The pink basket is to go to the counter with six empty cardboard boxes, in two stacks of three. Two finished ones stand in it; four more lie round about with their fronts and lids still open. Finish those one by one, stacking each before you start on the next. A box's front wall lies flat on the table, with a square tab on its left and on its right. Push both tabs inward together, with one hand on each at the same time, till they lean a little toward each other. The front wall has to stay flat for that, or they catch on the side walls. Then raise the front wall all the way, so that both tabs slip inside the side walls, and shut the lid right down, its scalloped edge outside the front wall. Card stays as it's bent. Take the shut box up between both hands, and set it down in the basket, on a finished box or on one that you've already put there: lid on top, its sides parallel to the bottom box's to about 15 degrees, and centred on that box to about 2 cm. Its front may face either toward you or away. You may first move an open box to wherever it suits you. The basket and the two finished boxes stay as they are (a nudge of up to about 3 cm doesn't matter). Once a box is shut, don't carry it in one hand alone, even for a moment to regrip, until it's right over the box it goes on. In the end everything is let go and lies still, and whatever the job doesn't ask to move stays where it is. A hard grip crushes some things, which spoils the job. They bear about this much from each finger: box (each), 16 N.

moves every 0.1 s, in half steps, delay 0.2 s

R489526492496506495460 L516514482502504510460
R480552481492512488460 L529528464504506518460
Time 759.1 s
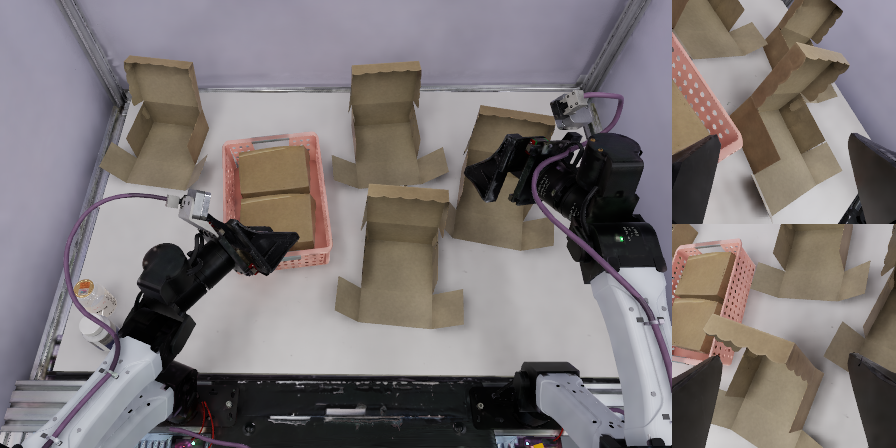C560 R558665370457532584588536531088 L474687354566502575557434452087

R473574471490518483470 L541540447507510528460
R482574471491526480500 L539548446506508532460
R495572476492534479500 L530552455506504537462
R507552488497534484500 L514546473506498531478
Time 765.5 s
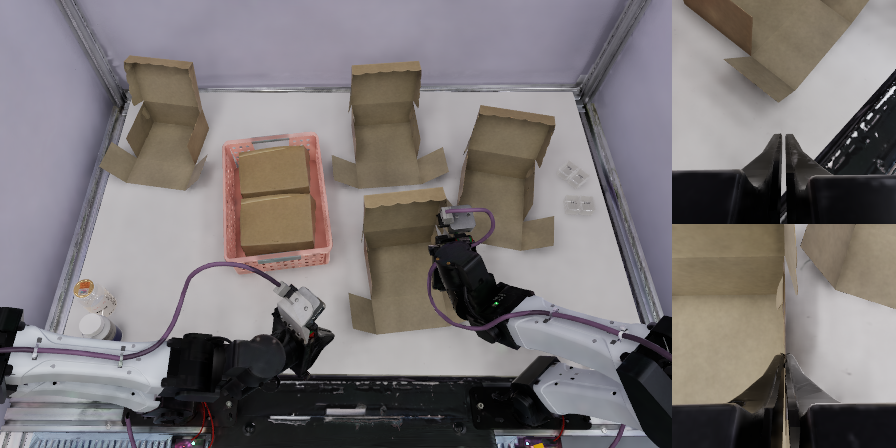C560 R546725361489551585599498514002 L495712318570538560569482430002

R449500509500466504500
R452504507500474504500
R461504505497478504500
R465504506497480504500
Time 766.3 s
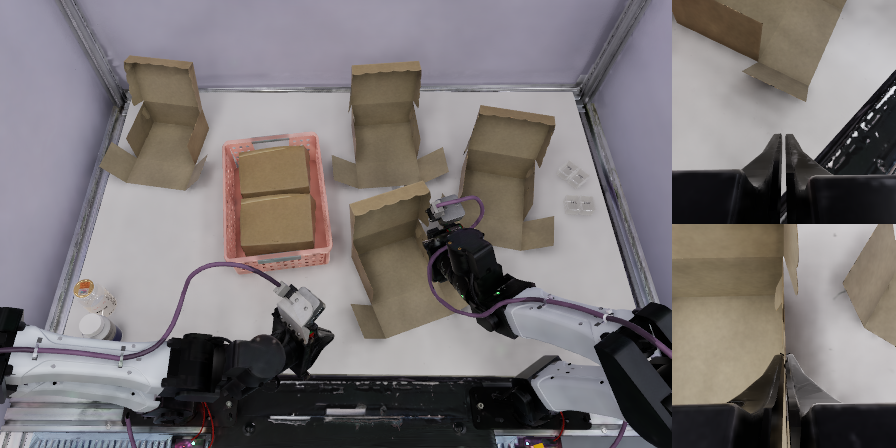C560 R541726365471550582594498534003 L494712318570538560569482430002

R500500500
R504500498
R500500496
R502500495497500499528
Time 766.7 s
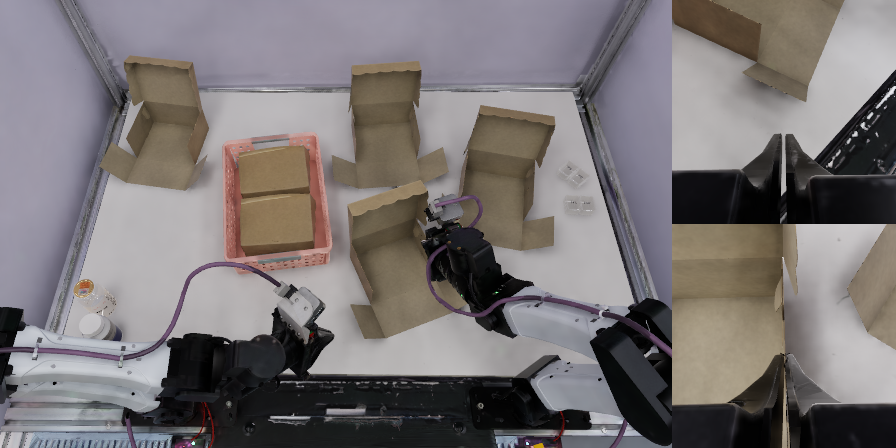C560 R541726366470549582594498535002 L494712318570538560569482430002

R502500495497500499528
R503500496498500501521
R499496498
R498494501
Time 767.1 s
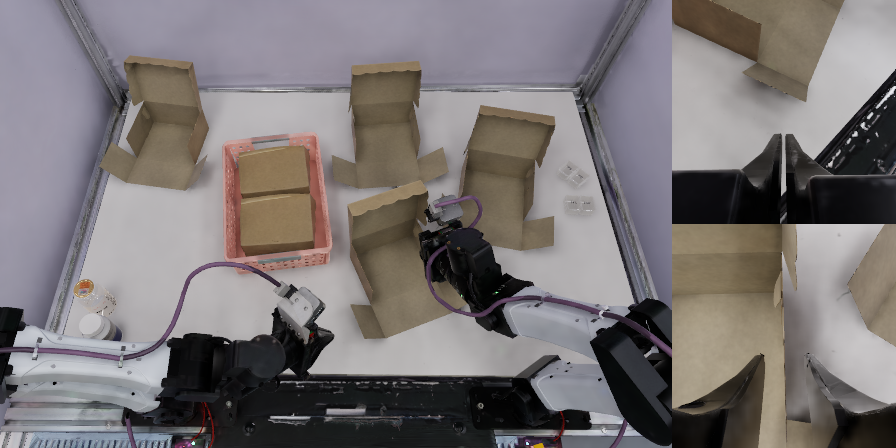C560 R541727365471551581594498535029 L494712318570538560569482430002

R497496499
hold
R504478485 L505510502
R510458471 L510518506
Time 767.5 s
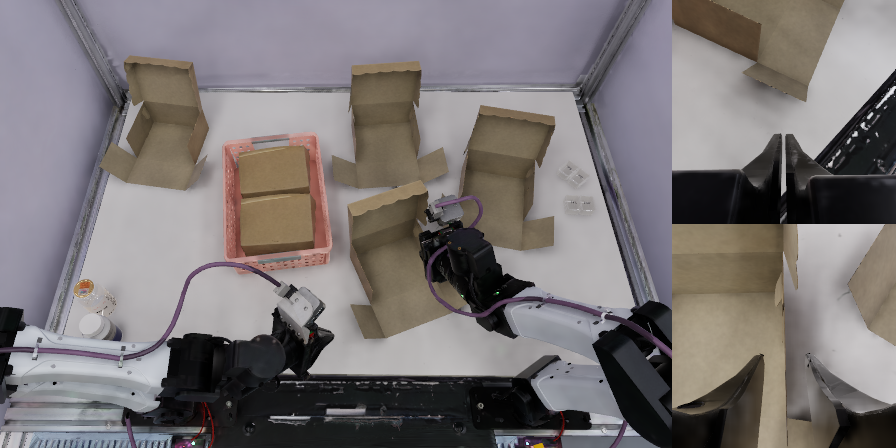C560 R541726365470550581594498535030 L494712318570538560569482430002

R519438456499500503522 L515528508
R524432447496500502522 L519528513
R527442445489502501515 L520522515
R541470456476500511500 L524522518501500493500
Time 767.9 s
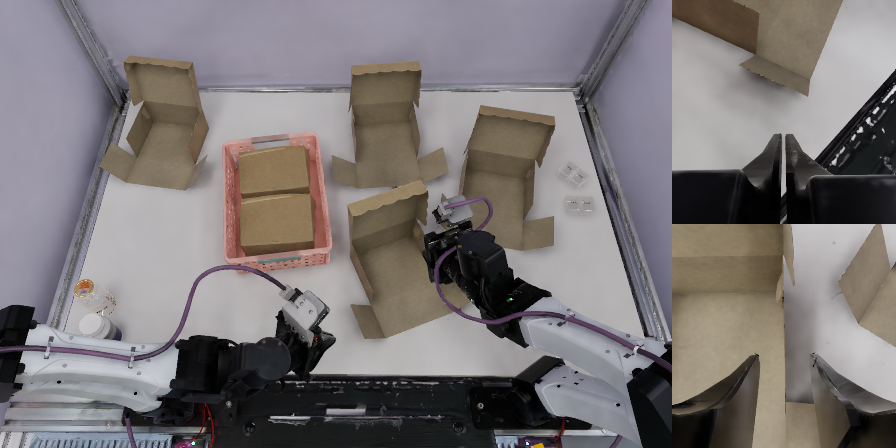C560 R543718361468547583593499536043 L495717318570541559569483430002

R556490465466498523500 L526526518501500493500
R572520470458496533500 L526530518500502491500
R566530467456490538500 L526530518502502490500
R523520469467480533500 L525508515503502488500
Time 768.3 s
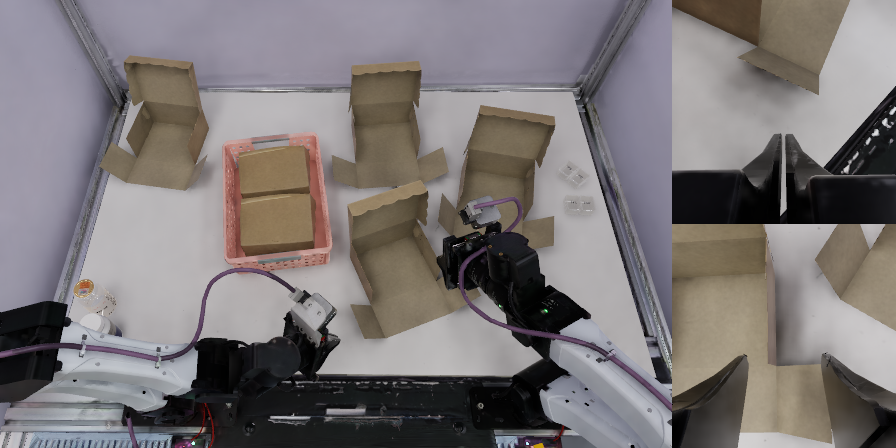C560 R552713356468550581594507533051 L497724320568543559570484430002

R505518464473472533500 L530496512505502487500
R496512464480470532500 L530486512504502485500
R510506471483478530500 L527492514504500489500
R509500478488482526500 L519496513503500492500
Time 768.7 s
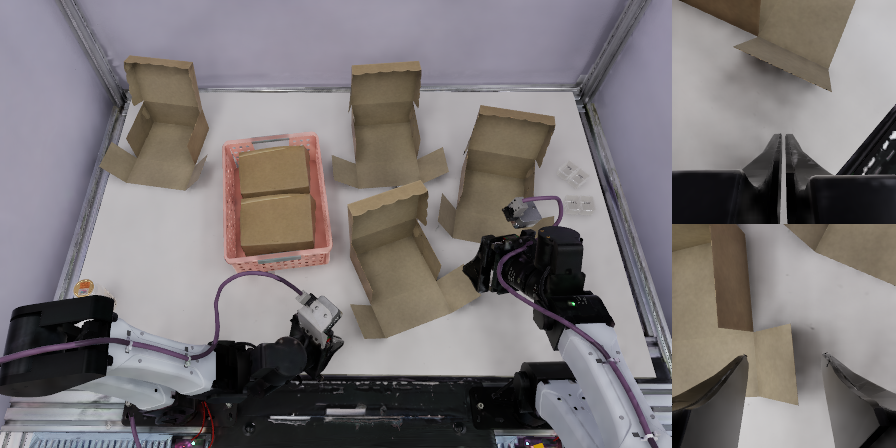C560 R562718352461558572592527528051 L499730321569542559569484430002

R490502483493480519500 L516494510503500492500
R480500490498482514500 L516492510503500492500
R480500494502486510500 L511494510
R483506497502490508500 L511496510
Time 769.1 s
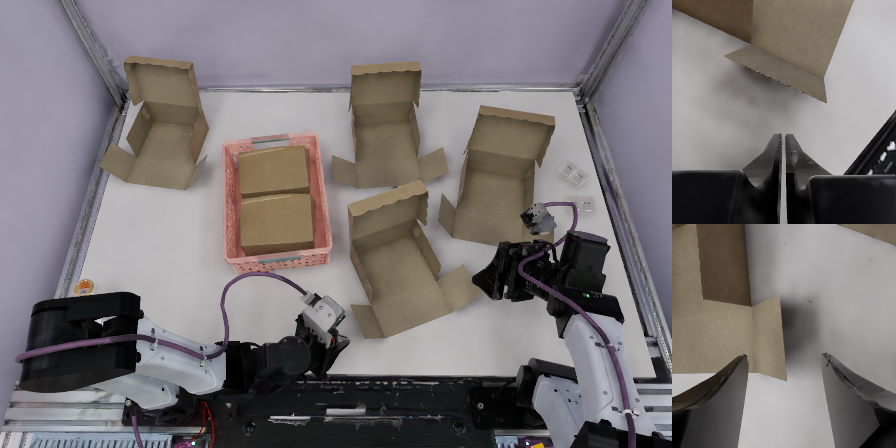C560 R565721348453559565587540528051 L501731322570541559569482430002

R487514495499492507500 L510498511
R488516497499494507500 L510498511
R489516496499494507500 L510498511
R490512498501494506500 L509494509
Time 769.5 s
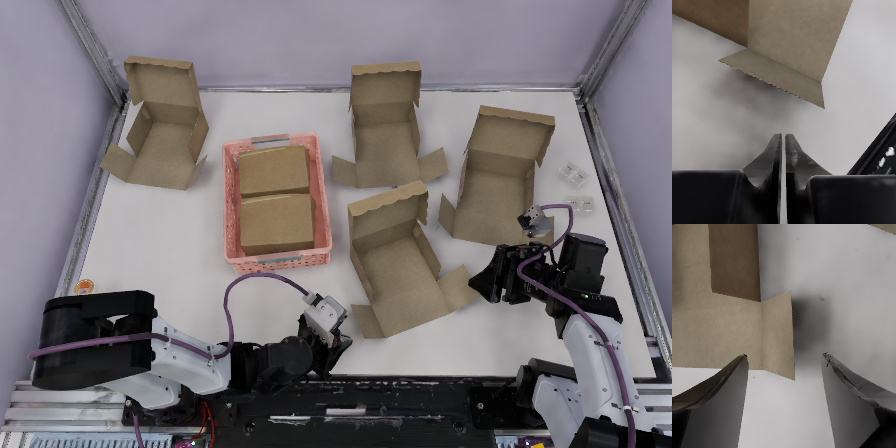C560 R564723347449558564586542530051 L503732322571540559569482430002

R492506502503494505500 L508492507
R493500503503496505500 L506490508
R493498503502496504500 L506492508
R495498503 L504492509
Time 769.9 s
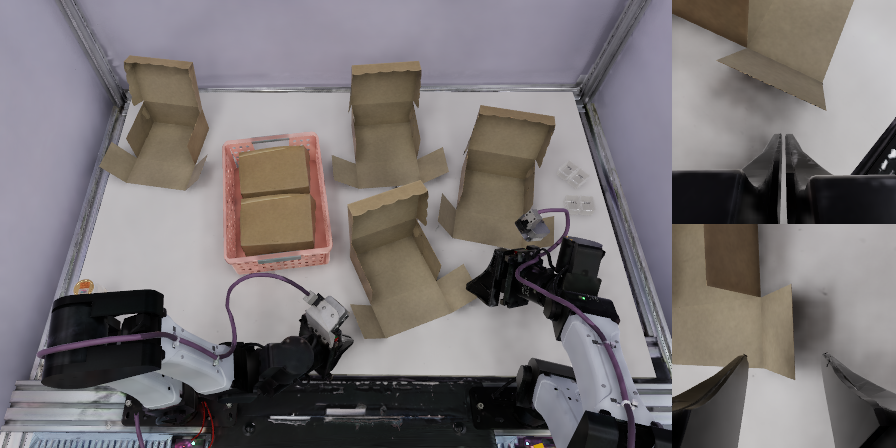C560 R563725347448558563585544530051 L503733322571540559569482430002

R494498501 L503494507
R496498502 L504494505
R496498502 L505494502
L504496500
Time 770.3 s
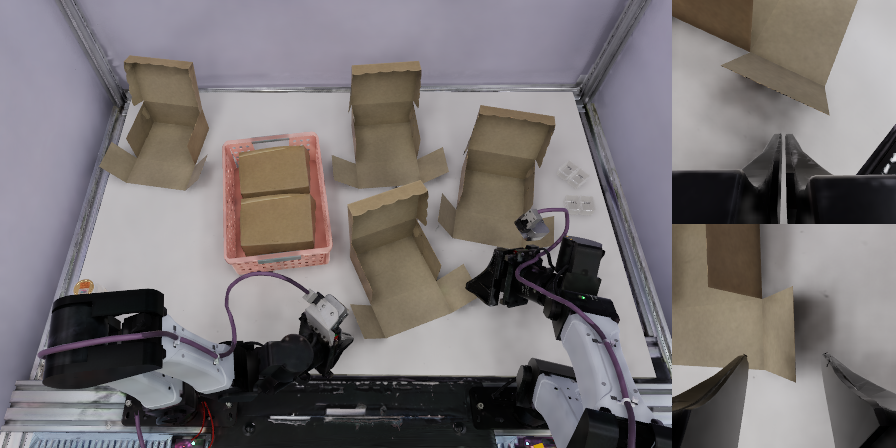C560 R563725347447557562584544531051 L503732323571539559569482430002

L504496500
L504496500
L504496500
L503496501
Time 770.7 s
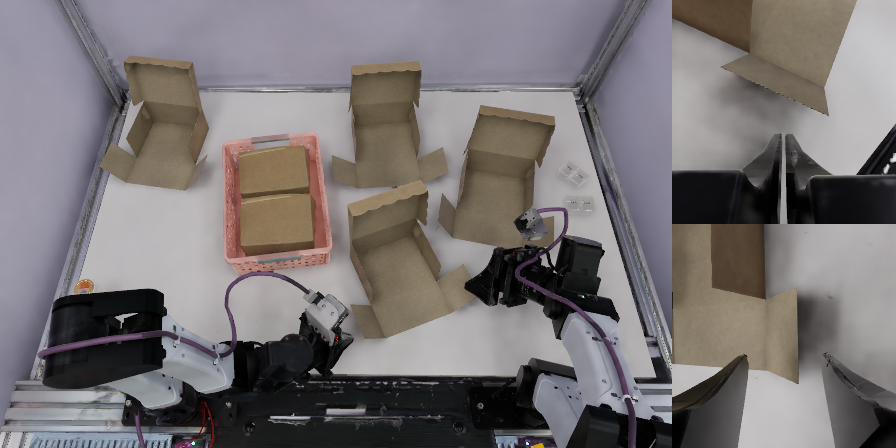C560 R562725347446557562583545532051 L503732323571539559569482430002

L503496501
L503496501
L503496501
L503496501
L503496501
L503496501
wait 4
R496512497 L511500504
R491526495503500496500 L522498509
R482532491506500488466 L536496516
R475538485506502480466 L540500519
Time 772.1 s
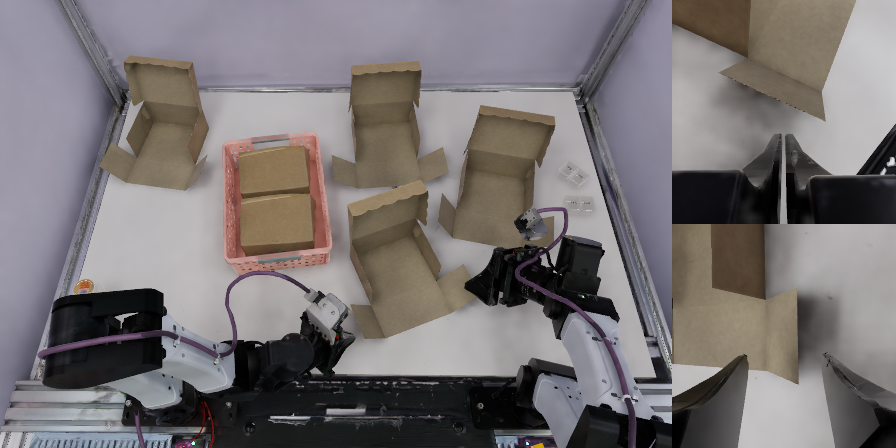C560 R562725347446556562583545533051 L504731324571538559569481430002

R474518488511504466476 L535500514
R480500496518510458500 L528498509499502507500
R487498495517516452500 L522500505499502507500
R494508492514522449500 L520506506500502509500
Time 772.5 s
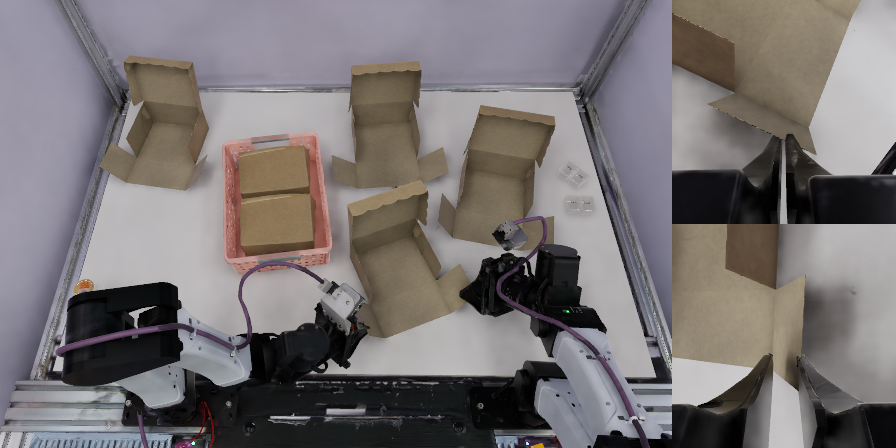C560 R556728344447558561585534541017 L511728327571536560569480431002

R502518490510528447500 L519512508500502509500
R510516498514532445500 L519516508498502510500
R512506507521534446500 L522516509498502510500
R511498515528534447500 L524514509500502509500
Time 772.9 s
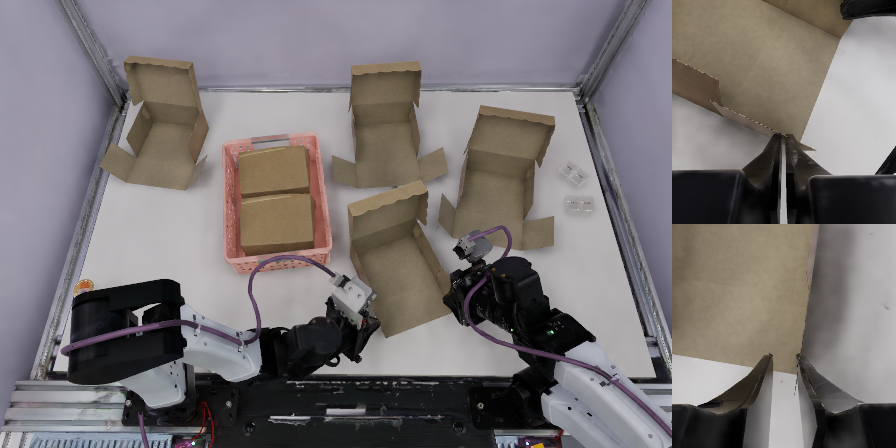C560 R548727340456562564586509550017 L516726328571536560569480431002

R507490519533532449500 L526514508500502509500
R501484521539530453500 L524516509500502509500
R505474529535528472500 L513516505499502507500
R509466533531528490500 L505518502499502507500
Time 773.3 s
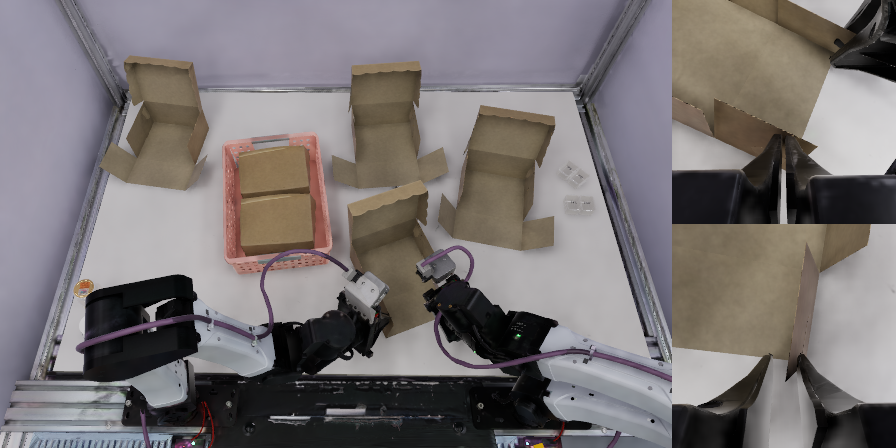C560 R545733336476569568584480550017 L521725330571536560569480431002

R514462533524526504500 L473504495501506506540
R507462530522522509500 L449490491503510505540
R507466523517518508500 L430474507504514505540
R508470523514516507500 L419466521507518501527
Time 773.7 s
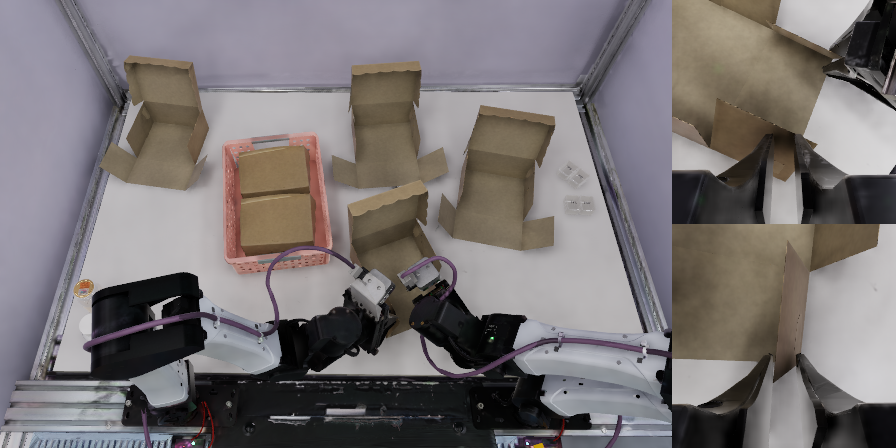C560 R546734337487566574583466545017 L522724331572536560568480430027

R509472520512512506500 L422472532508520503522
R510478517511510504500 L442500514504520509510
R509482514510508502500 L452510511503526512500
R507486510509506500500 L458510518503528512500
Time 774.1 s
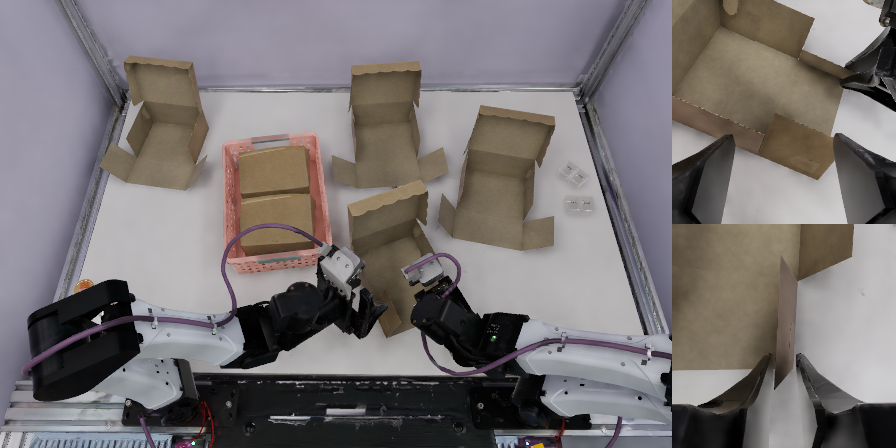C560 R546731339488563577585467540017 L512713339575528560566480428067

R509488509508506498500 L451502532504530509500
R509490509508506498500 L461504521503526507500
R509490509508506498500 L474498515504530505500
R508492507505506497500 L482490517504534503500
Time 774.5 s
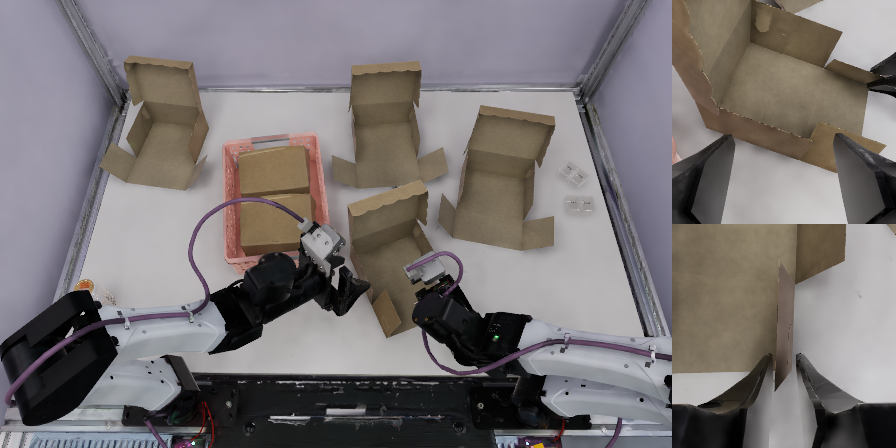C560 R546731339488562577586467540017 L504710347577527557562483424067

R505494506504504498500 L478478537506534499500
R504496503 L487474533507528497500
L506476531509534496500
L515486526507538497500
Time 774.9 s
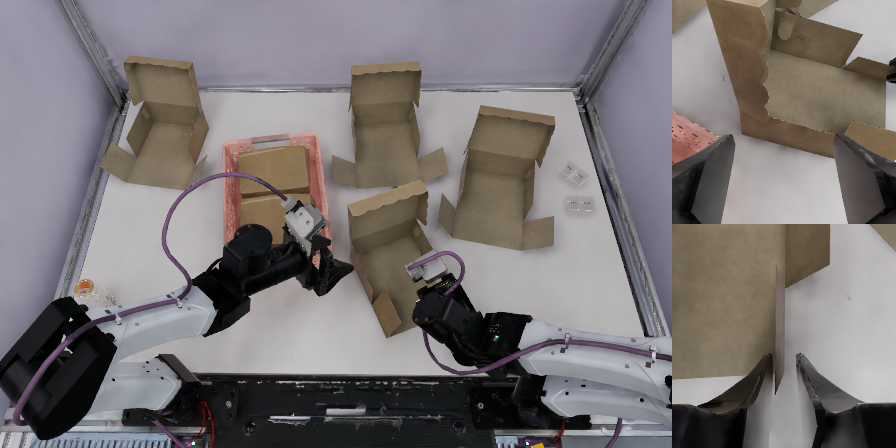C560 R547730340490560579586465537017 L498707356581525552557485419067

L515484537506536495500
L510478540508530494500
L516482515508526494500
L527488501506520495500
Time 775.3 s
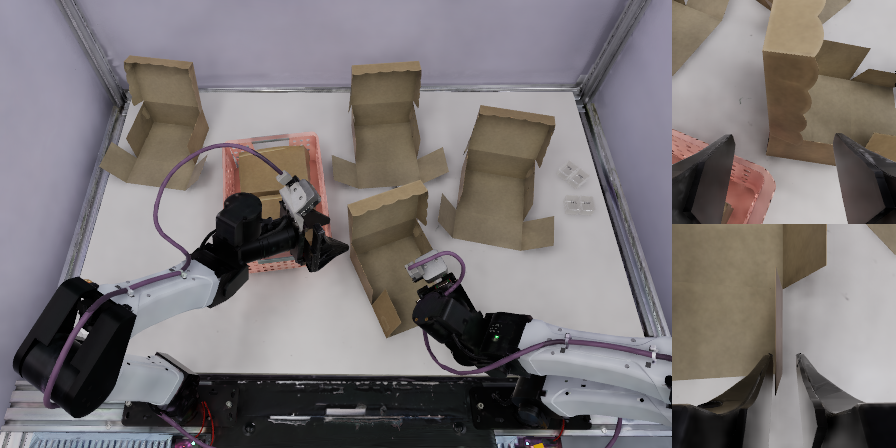C560 R547729340491560580586465536017 L497704364587523544547486413067

L533496495505516496500
L538500500504512498500
L538500500504510498500
L535498499504508498500
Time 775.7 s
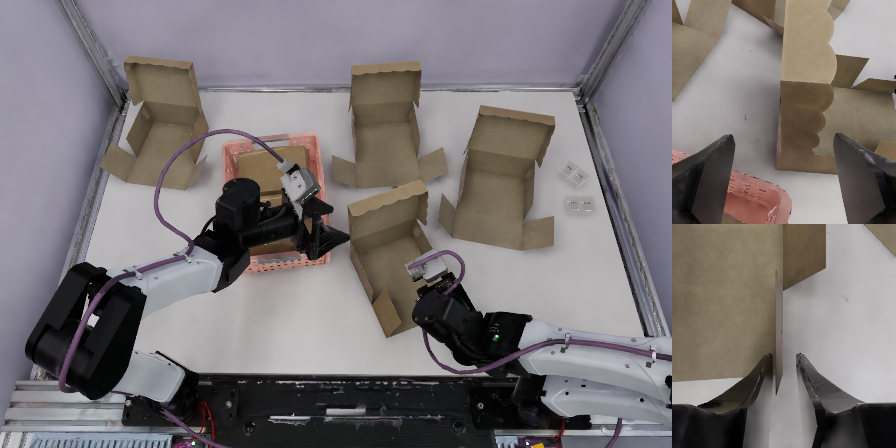C560 R547729340491560580587465536017 L499702367590520539542487410067

L529500502504506498500
L528502502
L527502505
L524502504
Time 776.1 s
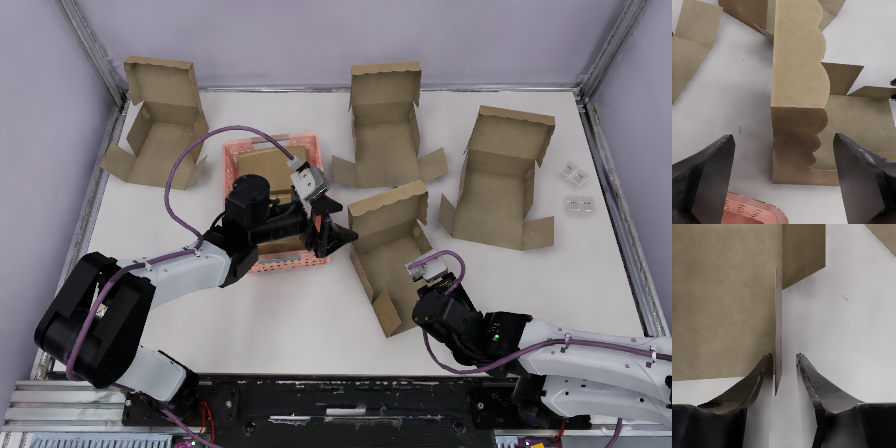C560 R547729340491560580586465536017 L503702367591520536539488409067

L517502503
L513502500
L511504499
L511504499
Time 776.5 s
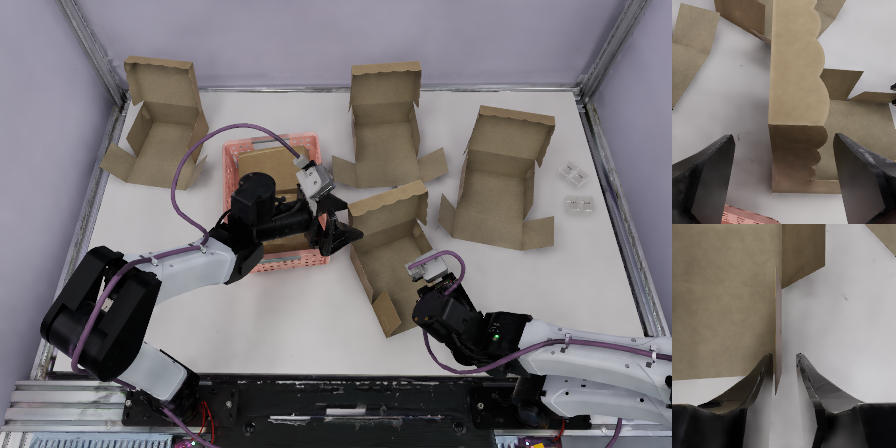C560 R547729340491560580586465536017 L505701368592519535538488408067

L511504499
L508504498
L504502500
hold
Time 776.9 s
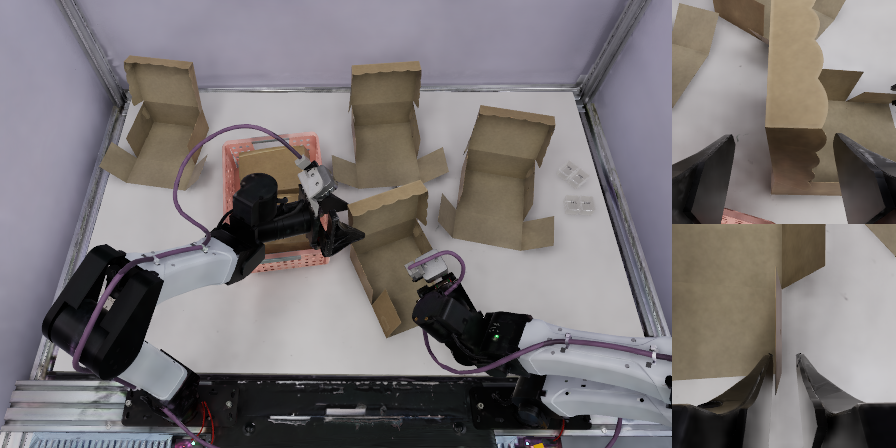C560 R547729340491560580586465536017 L506702368592519535538489408067

hold
hold
hold
R498500501500500500488 L500500500498502501460
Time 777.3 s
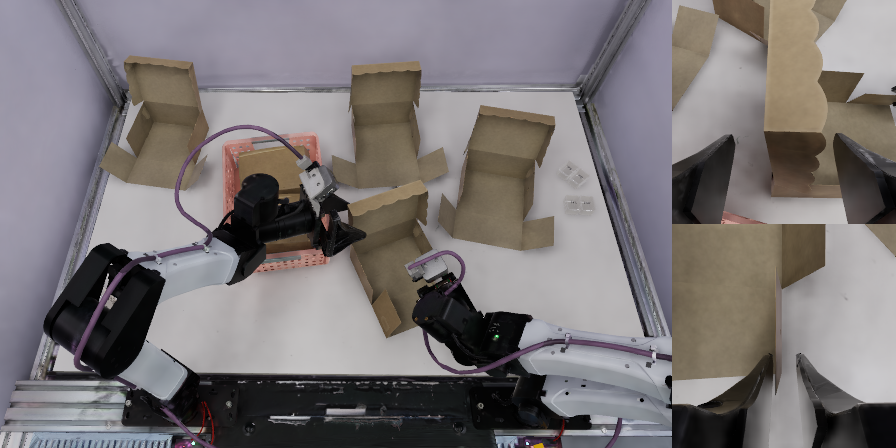C560 R547729340491560580586465536017 L506702368592519535538489408067

R498500501500500500488 L500500500498502501460
R498500501500500500492 L499500498498500501467
L498504496498500501494
L498506496498500501495
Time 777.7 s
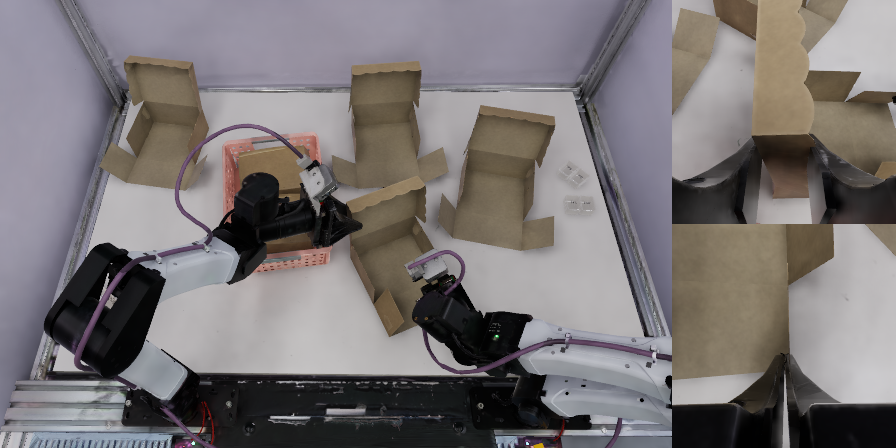C560 R547729340491560579587465536002 L507701368592518535538489408028

L498506496
L498506496
R494494510493496499500 L498506496498500501506
R487486519487494495500 L498506496
R481478531477488493500 L498504496
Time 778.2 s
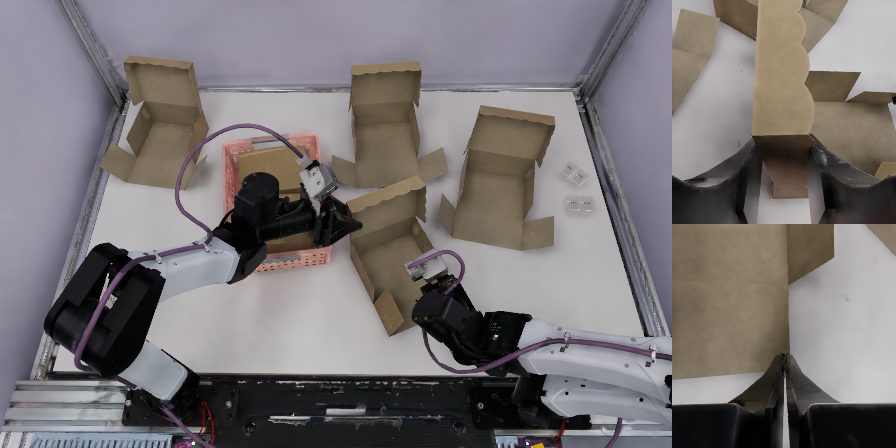C560 R547729340491560579587466536002 L507701368592518535538489408028

R478474533473480490500 L498506496
R472474540470476492500 L499506494
R470476541467472496500 L499506494
R466482540468472498500 L500506491
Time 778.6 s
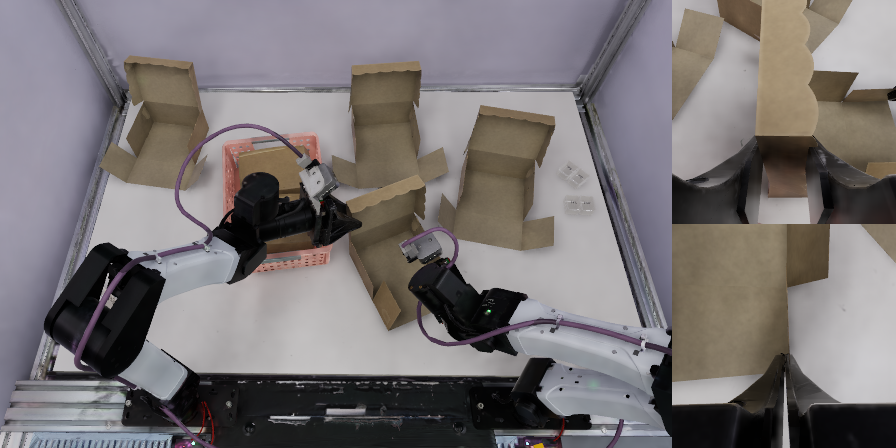C560 R546727345493570571585468541002 L506701369591518537539490408027

R464486541470472501500 L500506491496504500500
R464492532478476504500 L499506489496506500500
R469498528483480506500 L499506489496506500500
R476502514489484505518 L502506490496506500500
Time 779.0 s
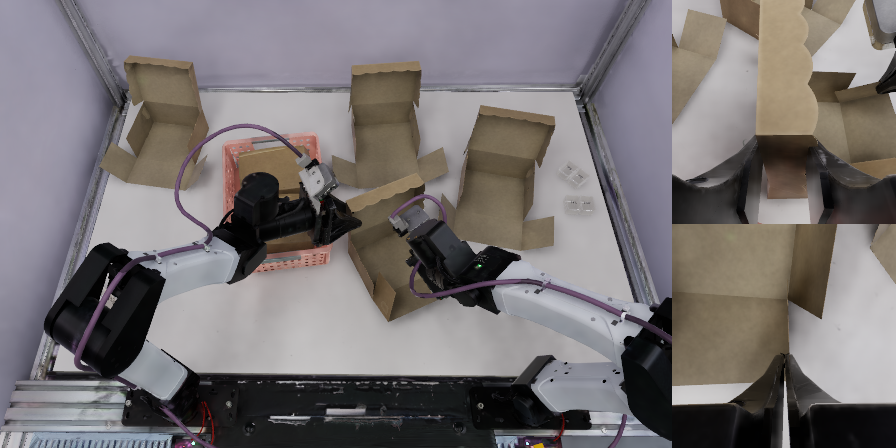C560 R544724351490582556581473552002 L506701369591518537540490409027

R478504506494488505518 L500506491496504500500
R484504499497490504514 L499506494
R489498501500492504500 L497504504
R490496502501492502500 L495504504
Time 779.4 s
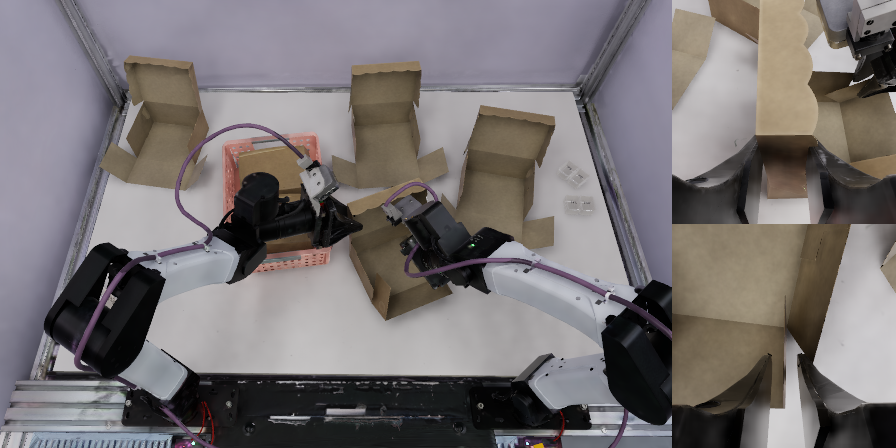C560 R541725354487585550579478557019 L507701368592518534536489407027

R490496502501492502500 L496504506
R493496503503494501500 L496504506
R500484478507502510500 L495504504
R509472449511512519500 L495504504
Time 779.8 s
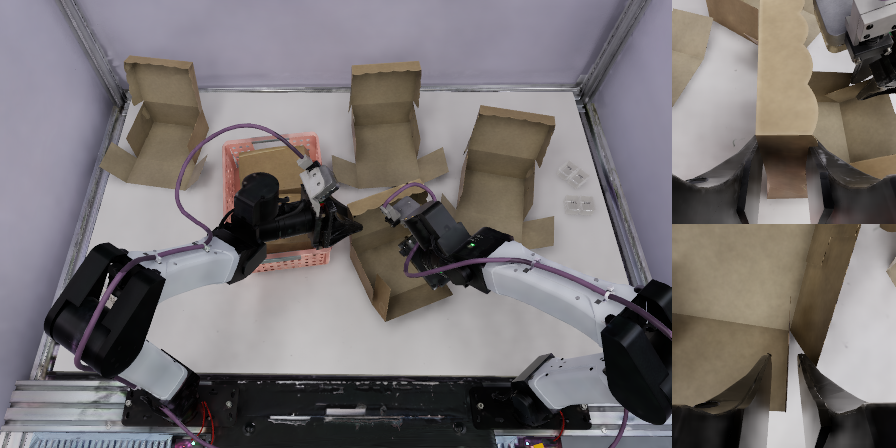C560 R541725353485586549578479559019 L507701367593518533536489407027

R512476450509512518500 L495504504
R521496428507518519500 L498504505
R532524418501522515500 L498504505
R539544404498524514500 L497504504
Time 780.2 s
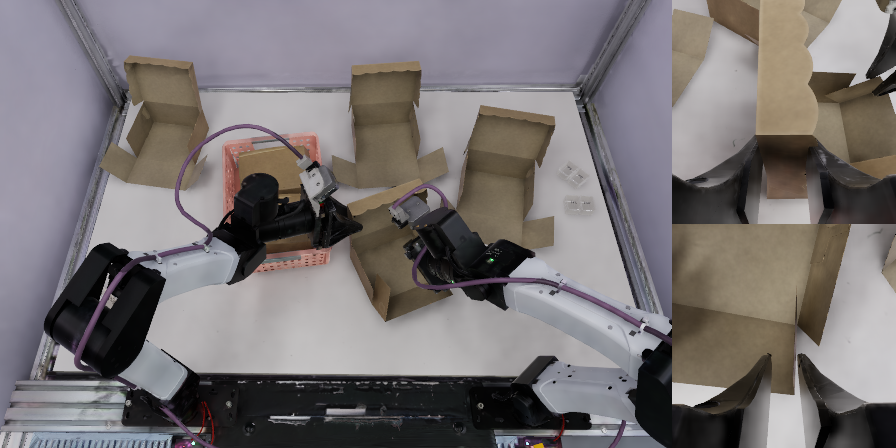C560 R540717350477579557581483557019 L507701367592518534536488407027

R534550409502528519500 L497502504
R527560421504534522500 L498502501
R526568437501532515500
R515578466502534514500
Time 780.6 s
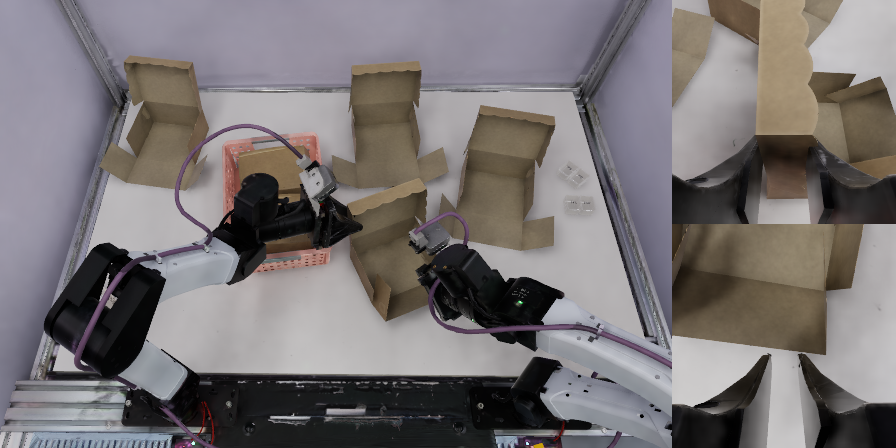C560 R541719337470574560585491553019 L507701368592518534536488408027

R501578493507536519500
R488564526506530513500
R475534550506522508500
R464488574507516510500
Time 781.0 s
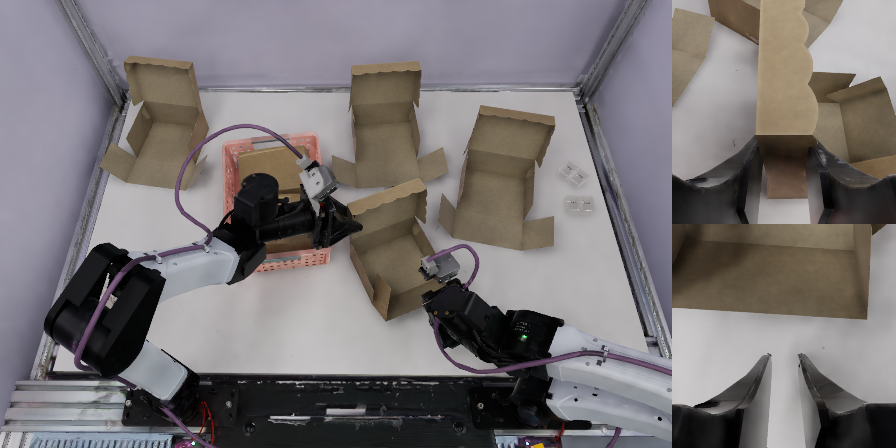C560 R541729330470571563589498545019 L507701368592518534537488408027

R461462585509512509500
R453452584510504511500
R454460580509500509500
R464486568504498505500
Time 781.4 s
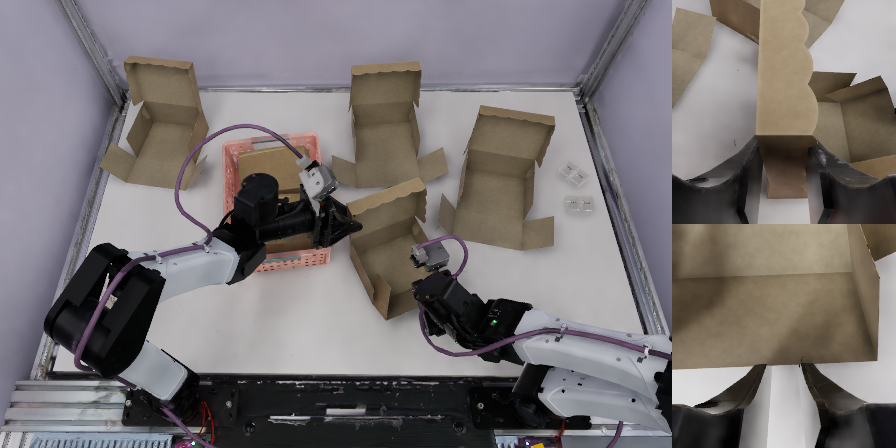C560 R538732339476572565593498536019 L507701368592518535537488408027

R472498562
R478498543
R484494527504496505500
R486488518507498506500
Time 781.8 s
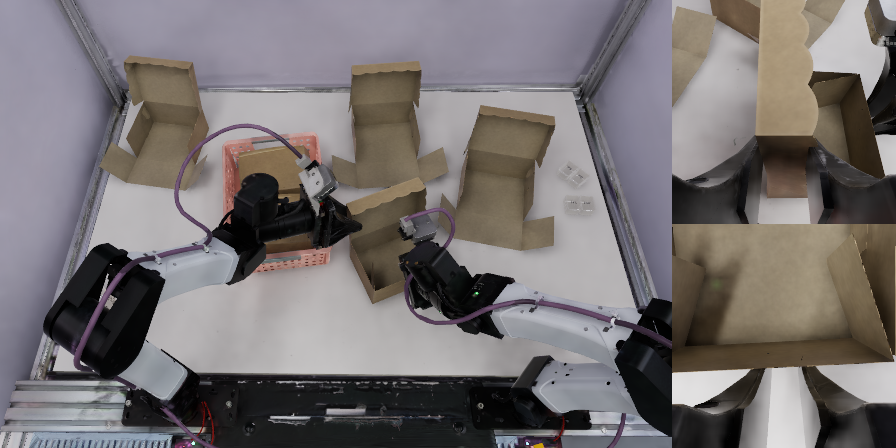C560 R533730349476572565593499536019 L506701368592518535538488408027

R487488515508500507500
R494480496508502507500 L503502492511502504500
R502470477508502507500 L507502486519502507500
R513452456508500507500 L509504478530502512500
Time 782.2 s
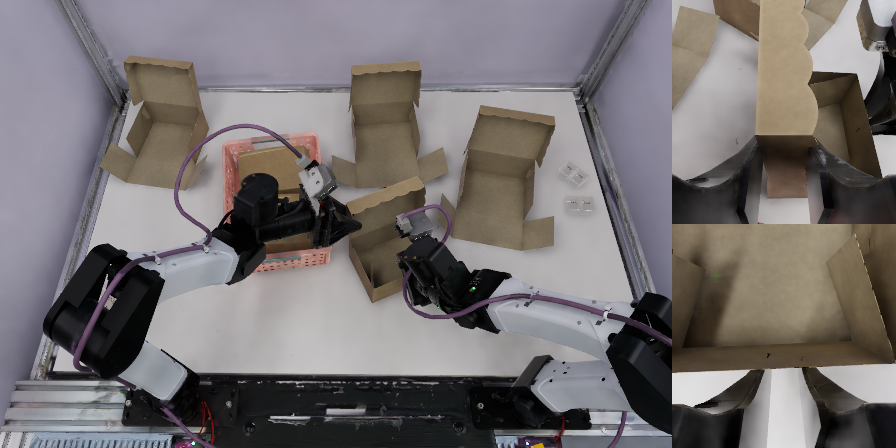C560 R533730350475572564593498538019 L506701368592519536538488408027

R528446438504498503500 L513504472535502514500
R543466437 L510504475533502513500
R551472449492498488486 L509506478535500512500
R551464463489494485486 L509506478535500512500
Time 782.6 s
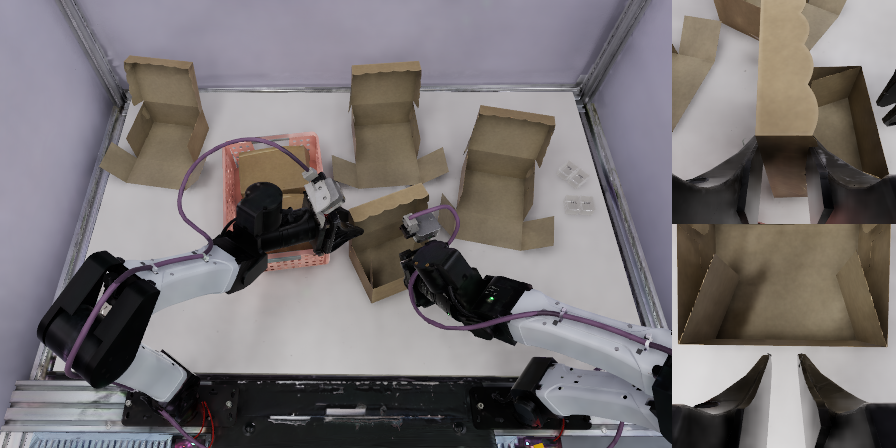C560 R531719346466564569591504542019 L507702365591519537538503407027

R543458475491490486491 L508506481532500511500
R536442483492482488500 L508508481534500511500
R534444484491476486500 L510508480535500512500
R529454482489476485500 L508508481534500511500
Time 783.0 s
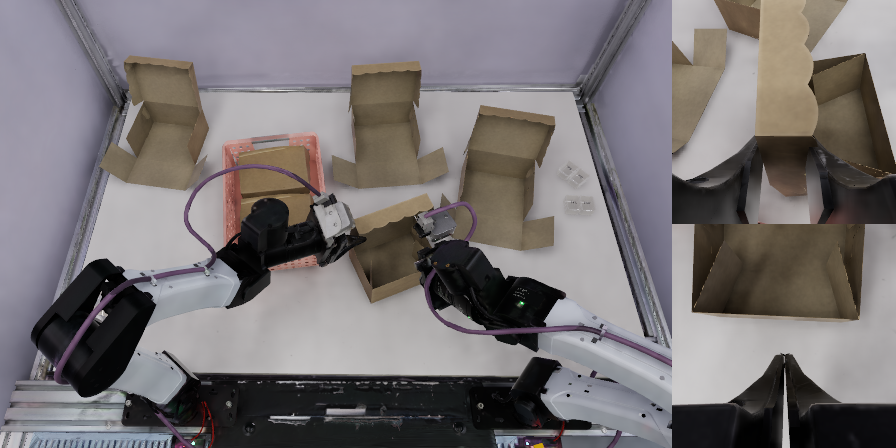C560 R535710343464564568590504544002 L509703362590519540536521409027

R522450490490468487500 L508510481536498512500
R516452497490462487500 L508512479539498512500
R514470498490466487500 L508510483531498510500
R500490509490462489500 L507510486531498510500
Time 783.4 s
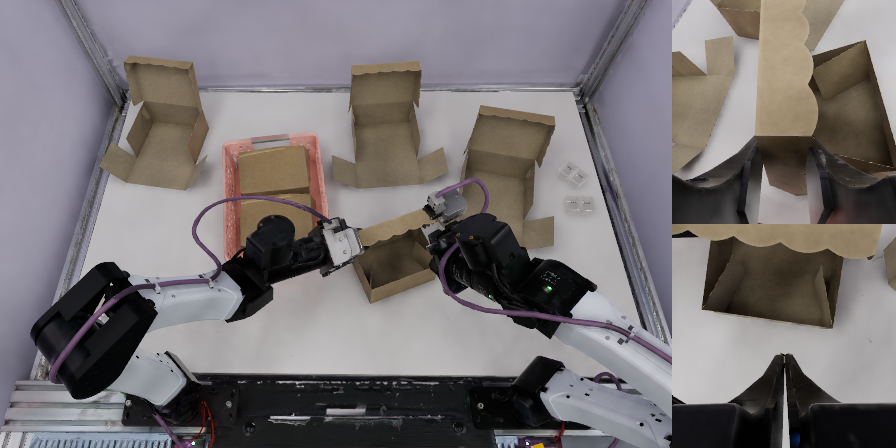C560 R538697345458564565585502552002 L510705358589518542533539414027

R490518511488460488500 L507512488530498508500
R488522517487462491500 L510512489530500508500
R487514519491468495500 L509510491528500507500
R484508512495470498500 L506506495522498505500
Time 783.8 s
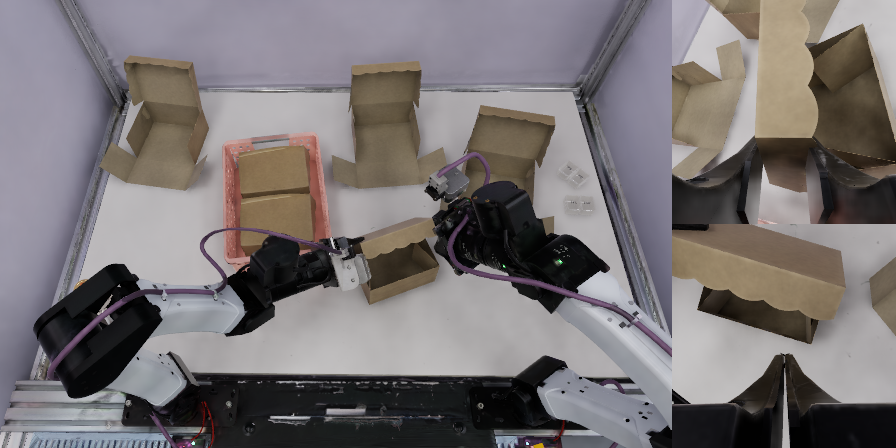C560 R538693350452566558578500563002 L511707355588517545529555422027

R484500508498474501500 L507504497518498500500
R484498508501478502500 L505502497515498499500
R486500509499482503500 L506502499513498498500
R488502508499484503500 L505500497513498498500
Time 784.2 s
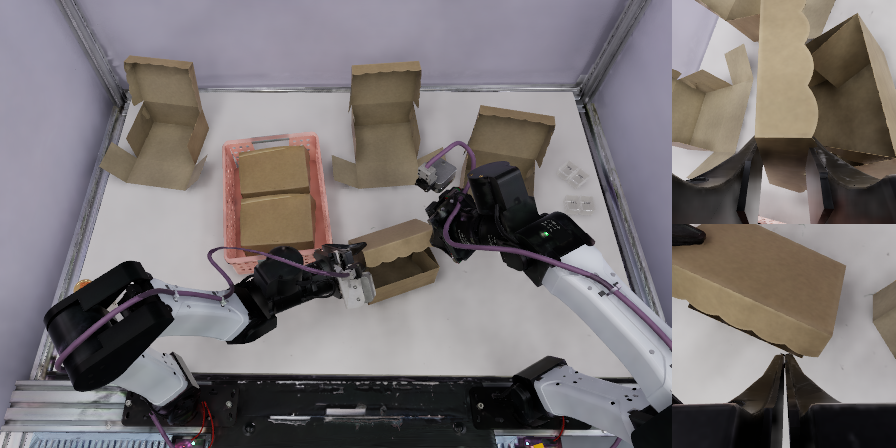C560 R537695354448569550570501572002 L511709353587517546525565428027

R489500510499486503500 L505500497511498499500
R489500510498486501500 L505500497510498498500
R491498504498488501500 L506498499507498497500
R493498499498492501500 L504496500505498496500
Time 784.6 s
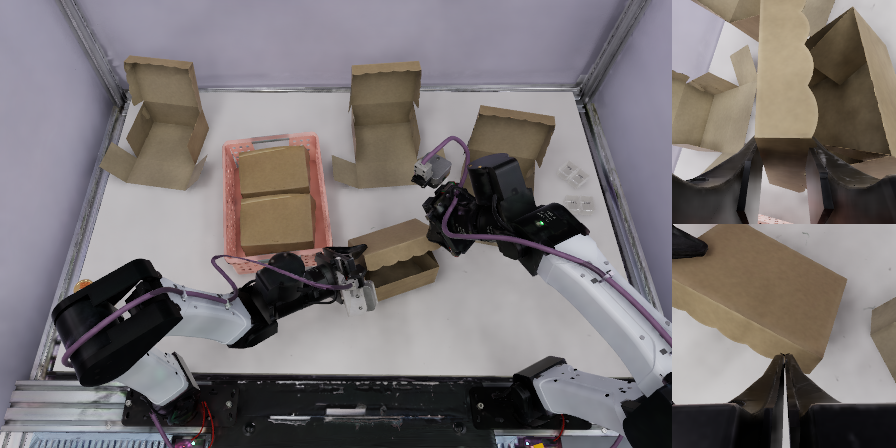C560 R536696357445569547565501576002 L511710353587516547523570433027

R497500493 L505494502501498493500
R498500492 L504494500501500493500
R498500492 L505494502501498493500
R498500492 L504494500499500494500
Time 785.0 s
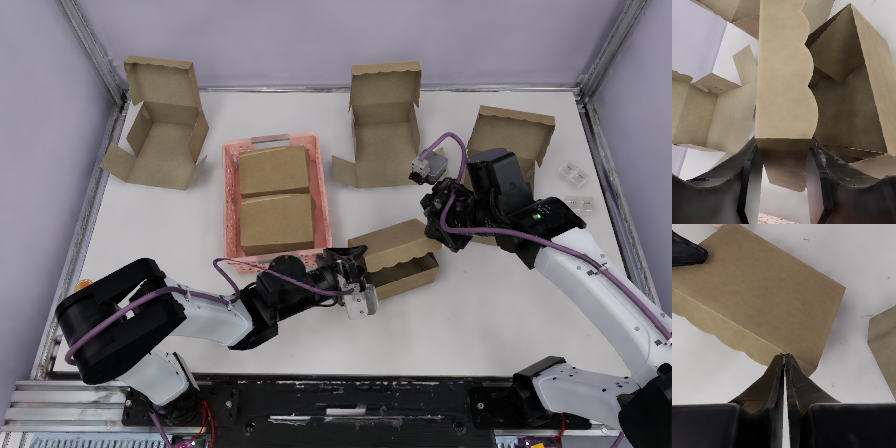C560 R535695358444569545563501578002 L511710353587516547523572434027

R498500492 L506492499499500494500
R501502493 L505492497
R502502495 L505492497
R502502495 L504492498
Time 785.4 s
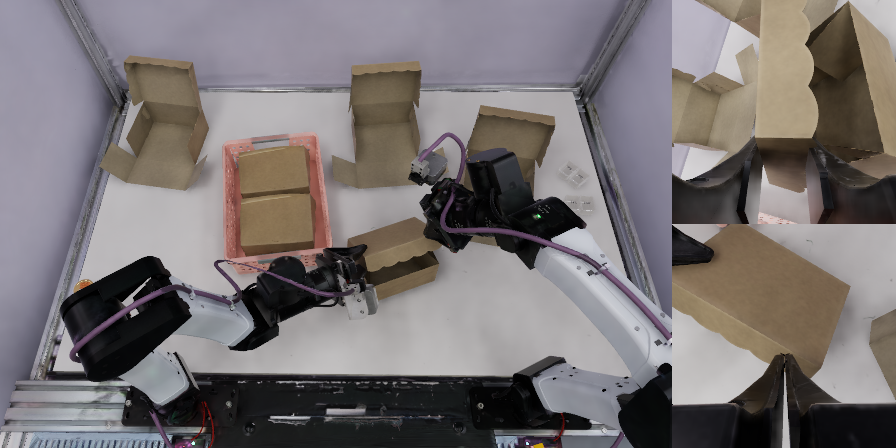C560 R535695358442569544562501578002 L512710353586515548524572435027

R502502495 L504492498
R502502495 L504494498
L502494499
L502496499
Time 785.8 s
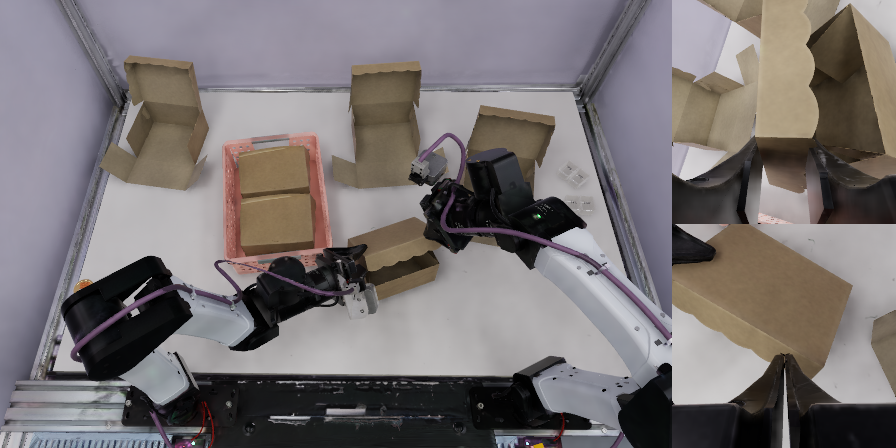C560 R535696357442569544562502578002 L512710353586514549525572435027

L502496499
L502496499
L502496499
L502496499
